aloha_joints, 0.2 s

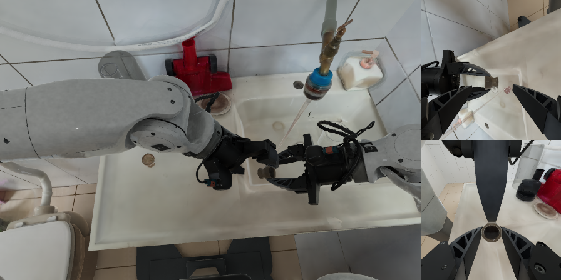R joints -69 34 52 -130 76 -8 51, 267 -181 111, 14 80 -58, 99 -17 0, 34. L joints 142 64 -154 -115 -20 -22 -27, 274 -141 135, -11 -66 -74, 13 73 -67, 90. Camera 109 -27 629, 44 -3 -90, -7 -100 0
[2.475, 1.122, -2.689, -2.006, -0.355, -0.390, -0.467, 1.00, -1.196, 0.586, 0.901, -2.262, 1.325, -0.143, 0.896, 0.38]

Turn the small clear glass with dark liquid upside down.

[2.479, 1.136, -2.687, -2.000, -0.353, -0.385, -0.458, 0.94, -1.196, 0.586, 0.901, -2.262, 1.325, -0.143, 0.896, 0.30]
